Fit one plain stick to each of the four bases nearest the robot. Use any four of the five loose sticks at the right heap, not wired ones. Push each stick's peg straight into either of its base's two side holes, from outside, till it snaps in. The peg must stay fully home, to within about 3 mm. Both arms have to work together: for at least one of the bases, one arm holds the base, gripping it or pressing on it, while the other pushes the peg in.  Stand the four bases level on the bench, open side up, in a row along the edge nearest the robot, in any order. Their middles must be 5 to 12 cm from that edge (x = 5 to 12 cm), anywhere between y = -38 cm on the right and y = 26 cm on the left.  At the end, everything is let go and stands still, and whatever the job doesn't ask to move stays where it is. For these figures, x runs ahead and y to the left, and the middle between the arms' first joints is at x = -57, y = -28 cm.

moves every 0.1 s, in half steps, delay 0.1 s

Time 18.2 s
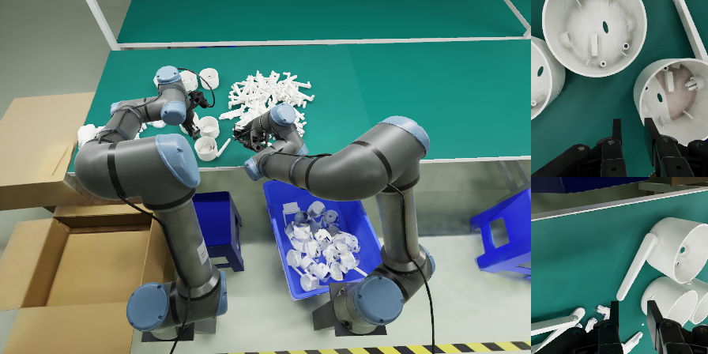C561 R474735428451584525413453488026 L418738432508600503574496433022

R542500530517428434500 L371492470533458484500
R542500530511424437500 L360500465534454480500
R544504530505422435500 L362498466532454480500
R542506530495418439500 L376498469528458480500
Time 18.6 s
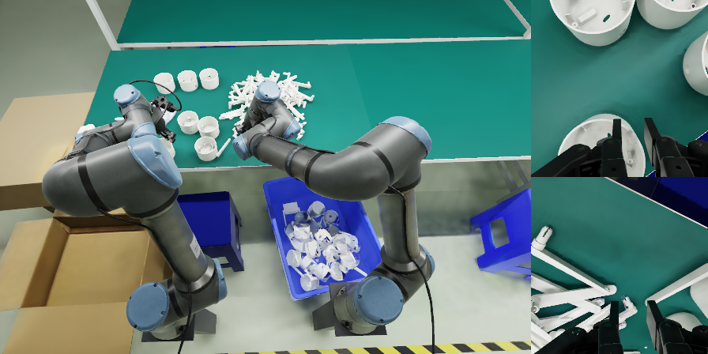C561 R482735434479597516418492443026 L395737426515595526589498455022

R542504530491418442500 L389498473525464482500
R538504527486426451500 L422498482518476486500
R533504523486434457500 L444498485513484489500
R523504516489454470500 L474498495505492495500
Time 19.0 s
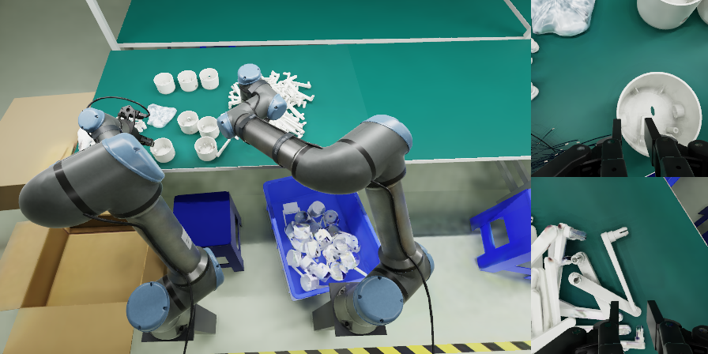C561 R489735439507600505454508412026 L379737422519590540595494471022

R515504512492468477500 L488498497
R507504506497486489500
R501504502499494496500
R498504499
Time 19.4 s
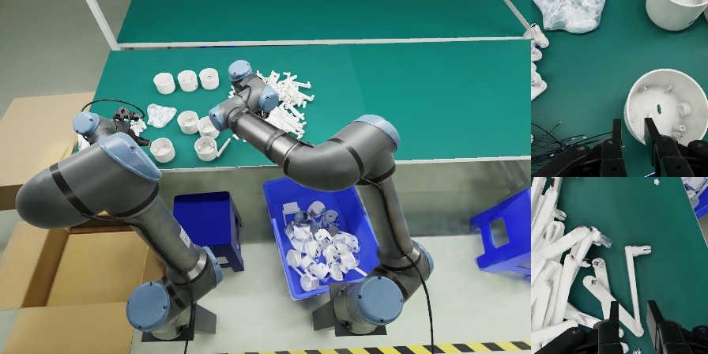C561 R492736440517599503468509406026 L377738421519589541596493472022

hold
hold
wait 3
R494510498498496491500 L499506502500496500500
R490518497496492484500 L501510504500494500500
